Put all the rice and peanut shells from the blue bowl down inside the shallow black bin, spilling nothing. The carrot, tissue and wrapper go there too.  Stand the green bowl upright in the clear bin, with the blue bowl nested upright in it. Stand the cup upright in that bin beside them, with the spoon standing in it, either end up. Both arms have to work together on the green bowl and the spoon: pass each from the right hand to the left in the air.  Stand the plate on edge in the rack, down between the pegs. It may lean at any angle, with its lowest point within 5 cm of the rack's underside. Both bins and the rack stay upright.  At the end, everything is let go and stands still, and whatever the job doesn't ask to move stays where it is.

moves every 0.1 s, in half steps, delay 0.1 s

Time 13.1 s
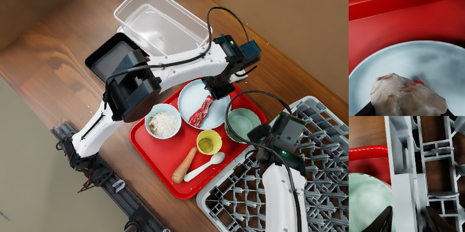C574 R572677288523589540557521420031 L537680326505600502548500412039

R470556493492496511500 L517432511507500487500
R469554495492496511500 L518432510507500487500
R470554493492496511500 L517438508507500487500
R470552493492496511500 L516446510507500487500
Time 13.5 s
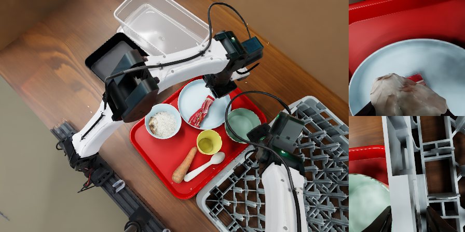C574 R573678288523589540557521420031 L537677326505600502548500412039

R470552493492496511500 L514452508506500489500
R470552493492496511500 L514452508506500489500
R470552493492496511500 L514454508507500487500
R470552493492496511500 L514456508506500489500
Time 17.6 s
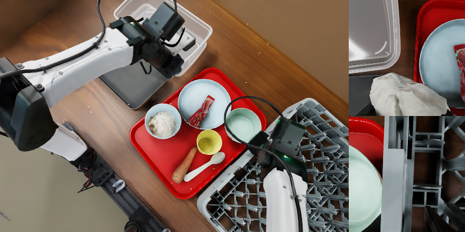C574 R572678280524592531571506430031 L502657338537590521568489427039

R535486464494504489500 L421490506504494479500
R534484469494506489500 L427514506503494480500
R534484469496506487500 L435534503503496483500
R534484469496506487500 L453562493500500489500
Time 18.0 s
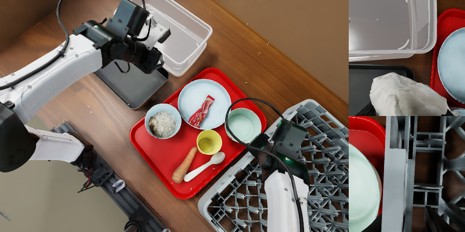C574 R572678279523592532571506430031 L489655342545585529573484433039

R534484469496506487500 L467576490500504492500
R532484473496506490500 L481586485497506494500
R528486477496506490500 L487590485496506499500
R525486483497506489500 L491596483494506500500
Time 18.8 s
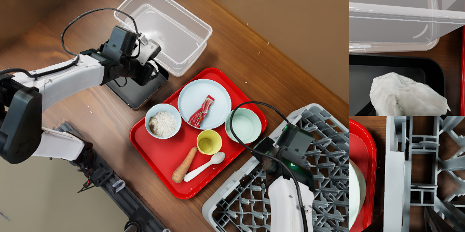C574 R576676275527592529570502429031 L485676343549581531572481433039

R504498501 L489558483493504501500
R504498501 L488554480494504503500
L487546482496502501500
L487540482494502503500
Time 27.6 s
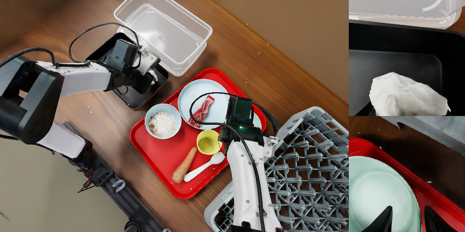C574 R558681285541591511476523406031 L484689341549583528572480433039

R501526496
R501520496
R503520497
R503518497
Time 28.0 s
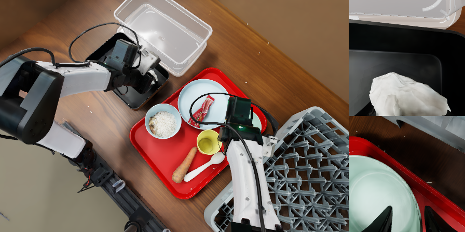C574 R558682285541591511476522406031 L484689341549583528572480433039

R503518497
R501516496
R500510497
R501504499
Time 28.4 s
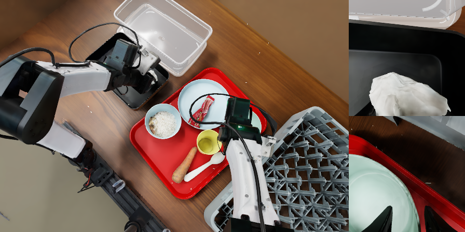C574 R558684284540591510476521405031 L484689341549583528572480433039

hold
hold
hold
R500500500501500499469
R500500500501500499469
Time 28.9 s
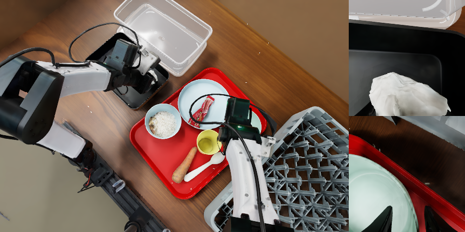C574 R558685284540591510476521405020 L484689341549583528572480433039

R501500499500500500491
hold
hold
R497498503
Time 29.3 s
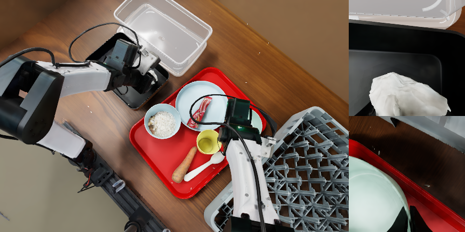C574 R558685284541591509475521405004 L484689341549583528572480433039

R497480503
R499460501
R492436511503492500497
R487414521506488500497
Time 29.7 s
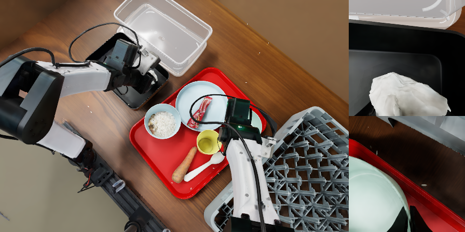C574 R558684283540591507476518405004 L484689341549583528572480433039

R476404541510476498497
R464396560516466498497
R451400570518456498497
R444408568514452500497
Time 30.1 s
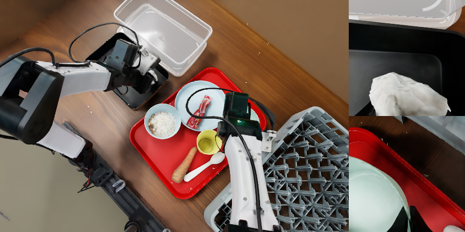C574 R556679284539592507484514402004 L484689341549583528572480433039

R441414566513450501497
R444418566513448501497
R443424564511448500497
R441428563508448500497
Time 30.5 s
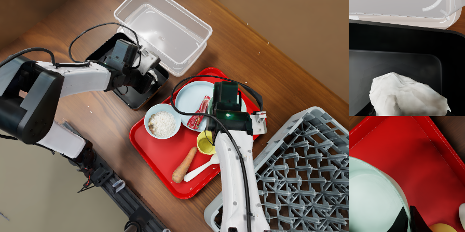C574 R546670294535592520511517402004 L484689341549583528572480433039

R440432561508448500497
R445444556507450501497
R458462543504462501497
R464472534501466501497
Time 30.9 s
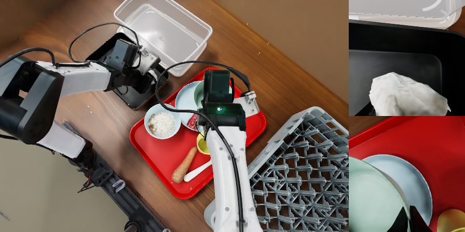C574 R538662303528591531534520408004 L484689341549583528572480433039

R465474533501470501497
R468470533504474501497
R469470531504476501497
R473472527504480501497
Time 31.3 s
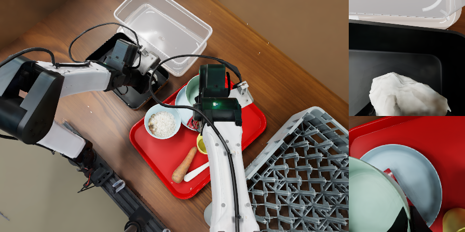C574 R534661306525591533545519413004 L484689341549583528572480433039

R479474524504484501497
R479476521506486503497
R479476521506486503497
R478474523506486503497
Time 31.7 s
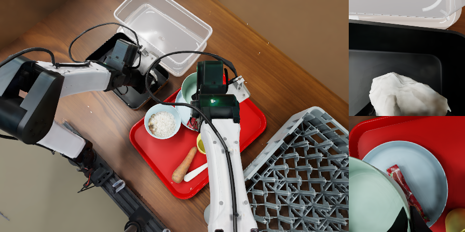C574 R531660308522591534552519417004 L484689341549583528572480433039

R479474524506488503497
R482476519506490503497
R486480514506494503497
R490480513506496503497
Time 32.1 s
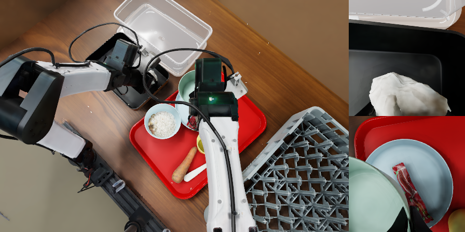C574 R530659309520591535556519419004 L484689341549583528572480433039

R490480513506496503497
R490480513506496503497
R490484510
R494490506
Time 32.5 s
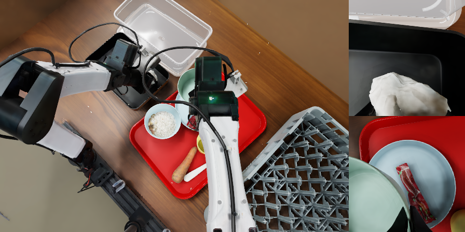C574 R529658310519591537557520420004 L484689341549583528572480433039

R497496503
hold
hold
hold
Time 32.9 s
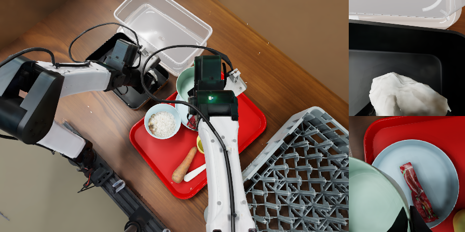C574 R529657311519591538557521421004 L484689341549583528572480433039

L500500500500500500514
L500500500500500500512
L500500500500500500506
hold
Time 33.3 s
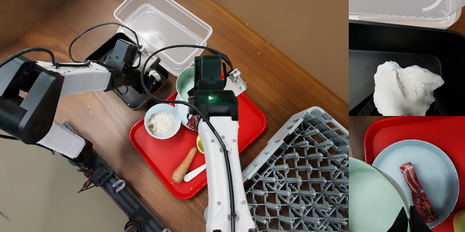C574 R528657311519591538557521421004 L484689341549583528572480433051

hold
hold
L500480500
L500462500
L503434503
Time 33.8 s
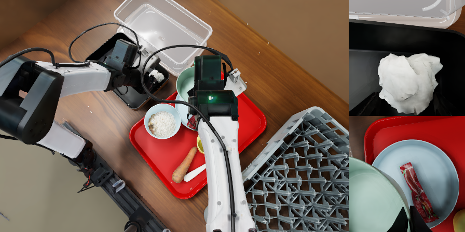C574 R528657311519591538557521421004 L483689340548583527572480433051

L513410513507502496500
L527388524513506493500
L536386521511510494500
L543392511510514496500
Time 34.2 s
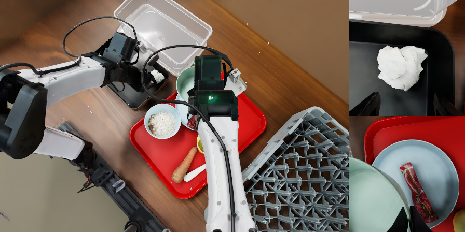C574 R528657311519591538557521421004 L482680338546586523572479434051

L551396502508516497500
L555396498508520497500
L557396497508520497500
L557398497510522498500
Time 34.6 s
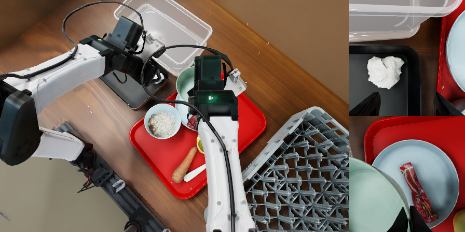C574 R528657311519591538557521421004 L488667337546587517568478430051

L557402494508522500500
L555408492506522500500
L555416492504522501500
L562428488503524503500
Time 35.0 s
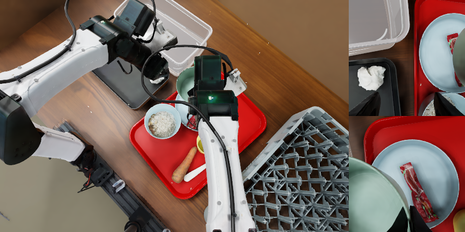C574 R528657311519591538557521421004 L494655335546588513562478425051

L572434487503526503500
L573464491503522503500
L568492494504518501500
L547504495504512501500
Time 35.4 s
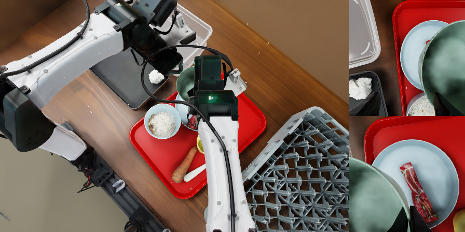C574 R528657311519591538557521421004 L505647333545589505553478418051

L535508498503506500500
L531506505506504497500
L527504504506502497500
L523508500
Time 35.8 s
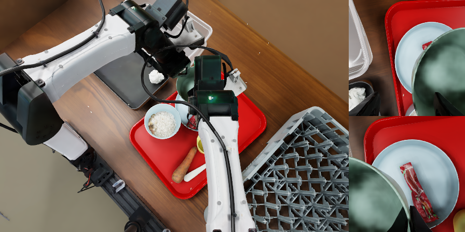C574 R528657311519591538557521421004 L509650333545589504550478416051

L517512497
L514514494
L511520491
L511522491
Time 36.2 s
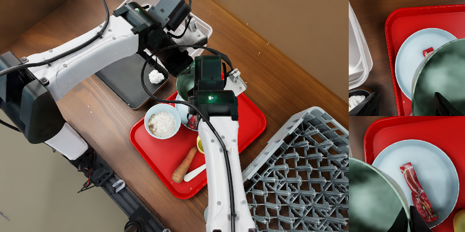C574 R528657311519591538557521421004 L512651334546588505550479416051

L511524491
L511524491
L510518490
L507512490
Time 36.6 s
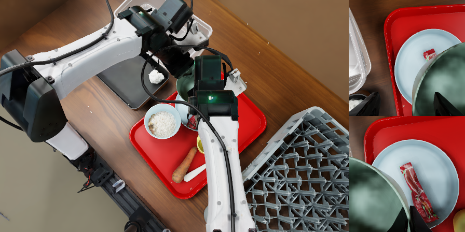C574 R528657311519591538557521421004 L513653334546589505550479416051

L506508491
L506508491
L506506491
L504506493
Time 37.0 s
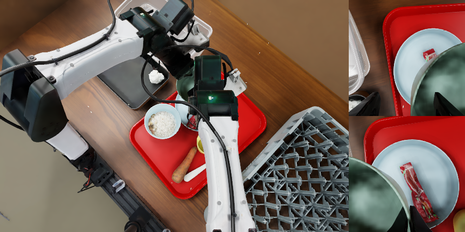C574 R528657311519591538557521421004 L513654333546589505550479416051

L501504496
hold
hold
hold
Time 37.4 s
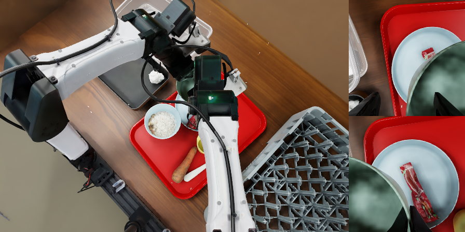C574 R528657311519591538557521421004 L514655333545589505550479416051

hold
hold
L500500500500500500460
L500500500500502500460
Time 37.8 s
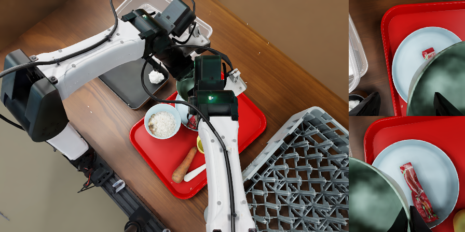C574 R528657311519591538557521421004 L514655333545589505550479416041

L500500500500502500470
L500500500500500500488
L497500503500500500495
L497498503
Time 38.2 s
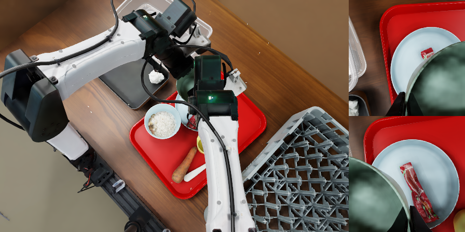C574 R528657311519591538557521421004 L514655332545589504550479416005

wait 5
R500498500500500500530
R499498499500500500530
R500498500500500500518
hold
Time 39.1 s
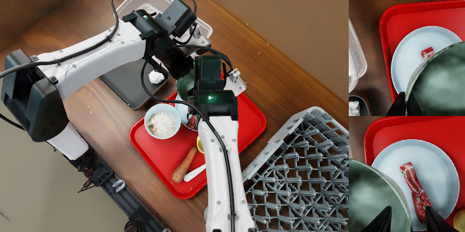C574 R528657311518591538557521421033 L514655332545589504548480415005

hold
hold
R496482490
R491464483
R493442470
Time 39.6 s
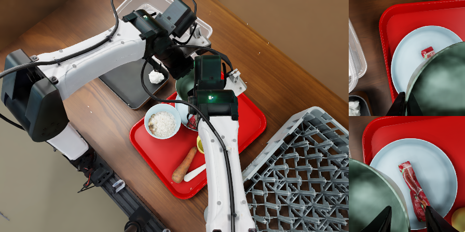C574 R528657310519591536558520421033 L514655332545589504548480415005

R490424462504502501500
R498424442504502501500 L497486511500496500496
R506428433506504503500 L496472521500494500496
R516454418503504503500 L491466552503490497496
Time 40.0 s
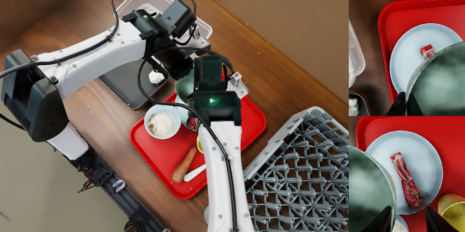C574 R528650303518593533558517420033 L513655331544590503549479416005

R522490409494504503500 L487466577504486496496
R529514408489504503500 L480476586504486496496
R532520411489504506500 L481484585503490497496
R530518412492502506500 L481484582503494497496
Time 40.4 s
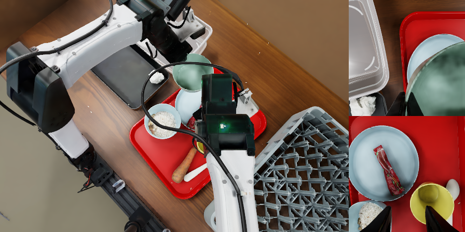C574 R531647290519594530556514419033 L510652343543590506557478421005

R527514412492500506500 L484484582504494496496
R526514413492500506500 L482482584507496496496
R525516412492500506500 L481482582506496497496
R525520409492500506500 L481482582506496497496
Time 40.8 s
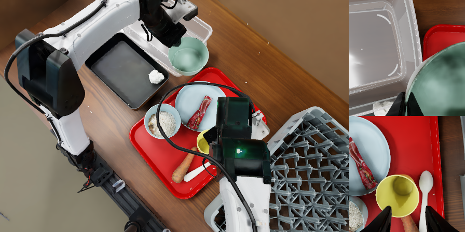C574 R537650277518595524555510417033 L506651356542590508562478425005

R525520409492500506500 L481484582506494497496
R523520411492500506500 L480486584504494496496
R523522411490500504500 L480490584504494496496
R522524409489498506500 L481504582506496497496
